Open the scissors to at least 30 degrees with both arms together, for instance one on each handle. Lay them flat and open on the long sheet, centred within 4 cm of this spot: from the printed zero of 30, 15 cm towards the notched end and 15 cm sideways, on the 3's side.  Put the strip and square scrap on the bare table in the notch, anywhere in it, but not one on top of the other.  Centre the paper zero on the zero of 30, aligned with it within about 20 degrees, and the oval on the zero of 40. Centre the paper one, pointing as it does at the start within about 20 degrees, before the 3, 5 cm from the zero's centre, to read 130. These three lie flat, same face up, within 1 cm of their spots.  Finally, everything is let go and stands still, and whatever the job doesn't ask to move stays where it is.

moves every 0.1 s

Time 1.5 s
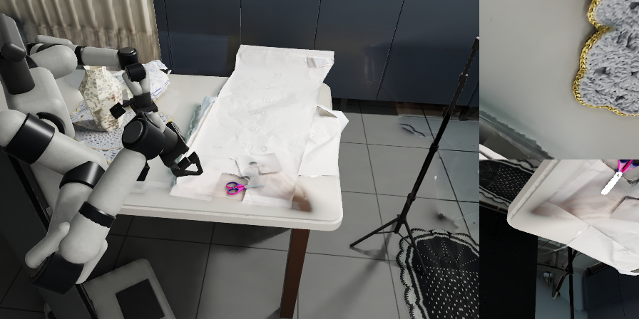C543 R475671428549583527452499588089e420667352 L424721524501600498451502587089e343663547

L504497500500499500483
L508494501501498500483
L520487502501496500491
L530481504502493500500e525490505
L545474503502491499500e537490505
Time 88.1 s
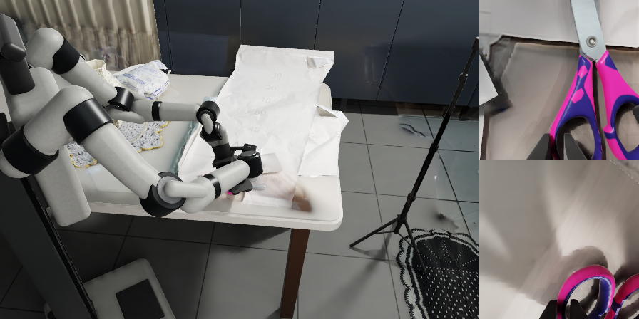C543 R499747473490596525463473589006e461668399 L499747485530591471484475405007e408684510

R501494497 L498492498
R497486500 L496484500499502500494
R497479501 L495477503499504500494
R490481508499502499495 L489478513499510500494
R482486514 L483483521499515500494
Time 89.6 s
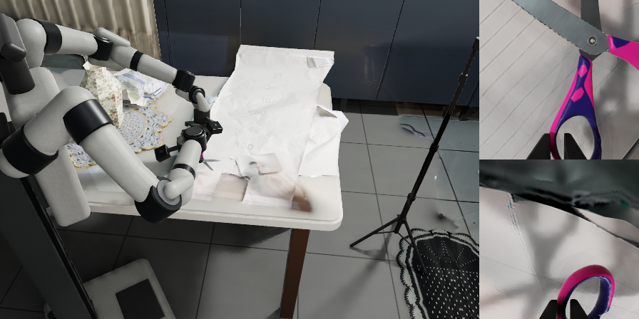C543 R460739497490596526471472592006e459670397 L470739515496591458416475453007e392652538

R497512502 L494510504499505500494
R501515499 L497513500
R504515497 L499512498
R505513497 L500510497
R506507497 L501504497
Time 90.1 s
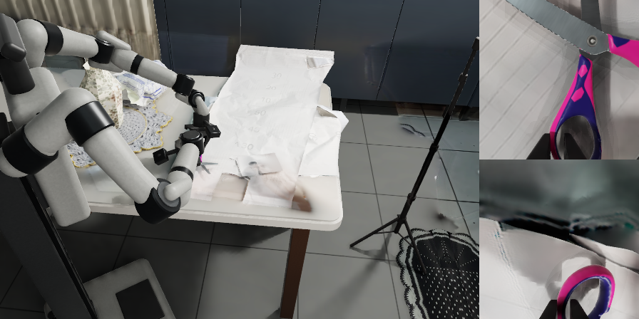C543 R459744498490596526471473592006e458673398 L468743516495591458414474455007e392654538

R506504496 L501501497
R505504496 L500502497
R505504496 L500502497
R505504496 L500501497
R505504496 L500501497
R505504496 L500501497
R505504496 L500502497
R505504496499501499514 L500501497499500500514
R505504496499501499508 L500501497499500500508
R504503496499501499506 L500501497499500500506
L503498499
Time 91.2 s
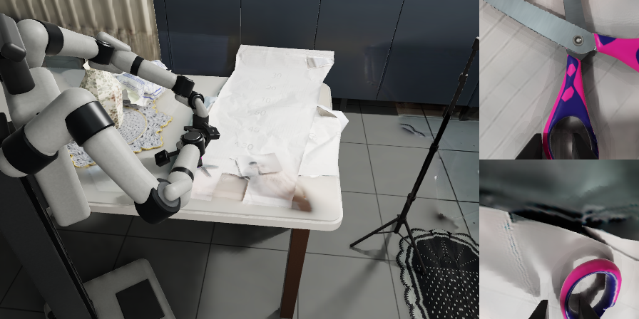C543 R461745497492597525472474592014e458673398 L467745515493590458415473455015e392655538

L504497501
L504497501
R499495499 L502493503
R500489498 L501488505
R499480496 L502480509
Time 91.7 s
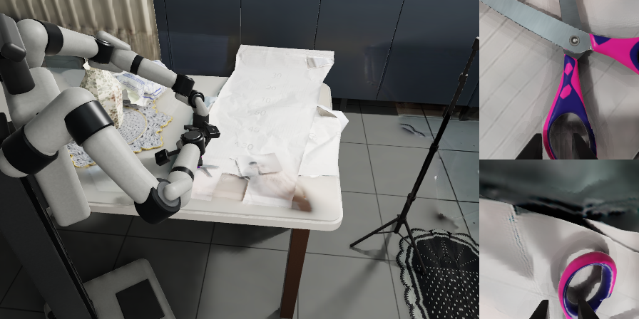C543 R461742496492596525472474592014e458672397 L468742515494590457414473456015e392654538

R499475494 L503475511
R500478490 L508477509
R500483488 L511481506
R500491491 L507490503
R500496496 L503496503
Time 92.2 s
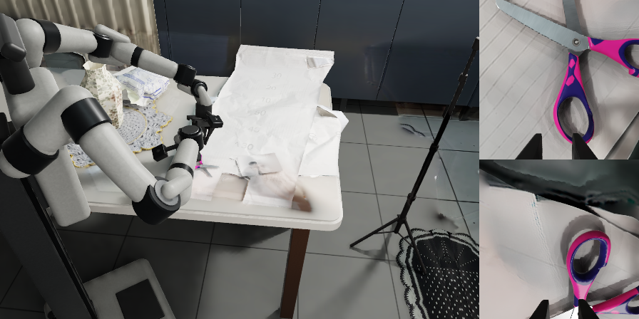C543 R461735492492596525472474592014e459666392 L471734517494590457414474457015e393650538

L500499504
L500500504
R498498501 L500500505
R498499501 L500500504
R499499501 L500499503
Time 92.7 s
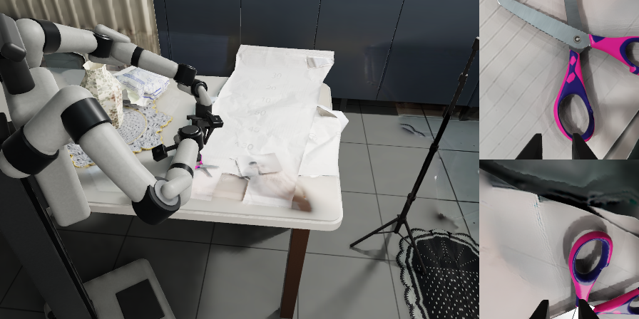C543 R461735492492597525472474592014e459666392 L471734517494590457414473456015e393650538

L500499502
hold
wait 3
R501497496499502500500 L503500500501497500518
R502495492499503500500 L506500499503495499518
R507491480497507500500 L515501497506489498512
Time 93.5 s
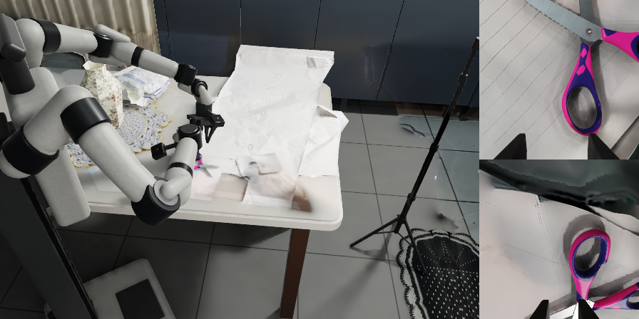C543 R460733490492597524475475593014e459664390 L472735520496592460418475449031e394650538

R512489470495511500500 L521502494507485498500
R517482458494514500500 L530502488509479497500
R519477450493517500500 L536504489512474497500
R522475442491520499500 L535507488513473498500
R523474439490521499500 L533509486512473498500
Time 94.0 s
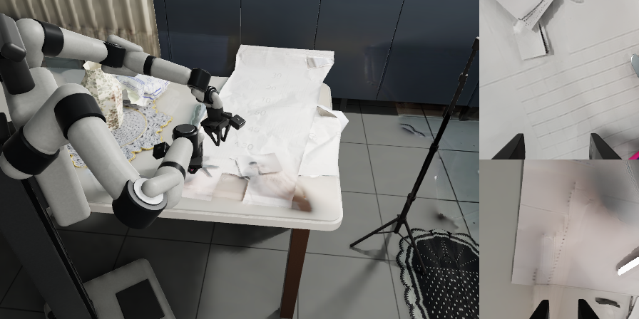C543 R468722469497599515502485599014e455647376 L488734519514598484448493415032e404655530

R522473439490520500500 L525509486509479498500
R523473440490520499500 L517511486507484499500
R519477450492517499500e476453484 L509515492503491500500
R516481458494515499500e478461490 L506517496
R510487471496510500500 L503512498
